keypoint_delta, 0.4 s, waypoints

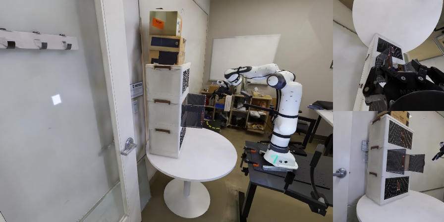R 483 448 1465, -61 76 -21, 32 0 -95, 87. Camera 904, 0 36 93, 100 0 0

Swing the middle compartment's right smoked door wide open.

done
